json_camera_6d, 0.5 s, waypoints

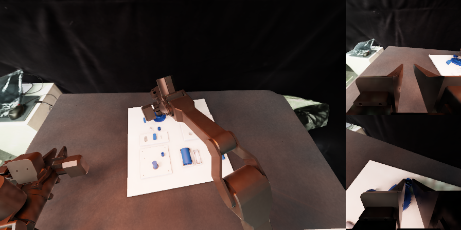R -57 -41 659, -34 -7 94, 88 -39 29, 12. L -343 109 435, -20 -57 80, 98 -16 13, 23. Camera 556, 1 -59 -81
{"right": {"position": [-0.057, -0.041, 0.659], "rotation": [-0.340, -0.920, -0.195, 0.875, -0.385, 0.293], "gripper": 0.012}, "left": {"position": [-0.343, 0.109, 0.435], "rotation": [-0.055, -0.804, -0.592, 0.978, -0.162, 0.130], "gripper": 0.023}}

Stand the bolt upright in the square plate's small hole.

{"right": {"position": [-0.057, -0.035, 0.669], "rotation": [-0.339, -0.920, -0.198, 0.875, -0.386, 0.293], "gripper": 0.006}, "left": {"position": [-0.343, 0.109, 0.435], "rotation": [-0.054, -0.806, -0.590, 0.978, -0.161, 0.131], "gripper": 0.023}}
